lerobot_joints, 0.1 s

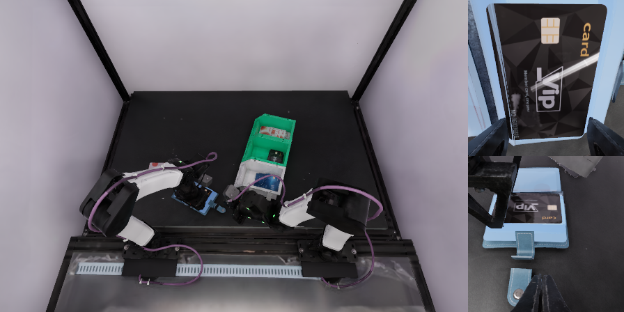R joints 68 97 24 40 5 4, 161 45 52, 40 74 -53, 88 -48 0, 0. L joints -34 86 41 -46 6 -6, 166 167 28, -7 -8 -99, -48 -87 10, 56. Camera -182 -3 965, 51 3 -86, 2 -100 -2
{"right_j1.pos": 68.0, "right_j2.pos": 96.6, "right_j3.pos": 24.2, "right_j4.pos": 40.0, "right_j5.pos": 5.2, "right_j6.pos": 3.7, "right_grip.pos": 0, "left_j1.pos": -34.3, "left_j2.pos": 85.9, "left_j3.pos": 41.3, "left_j4.pos": -45.9, "left_j5.pos": 6.0, "left_j6.pos": -5.8, "left_grip.pos": 64}

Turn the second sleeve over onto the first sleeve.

{"right_j1.pos": 68.0, "right_j2.pos": 96.6, "right_j3.pos": 24.2, "right_j4.pos": 40.0, "right_j5.pos": 5.2, "right_j6.pos": 3.7, "right_grip.pos": 0, "left_j1.pos": -25.4, "left_j2.pos": 85.0, "left_j3.pos": 41.9, "left_j4.pos": -48.4, "left_j5.pos": 16.5, "left_j6.pos": 4.3, "left_grip.pos": 59}
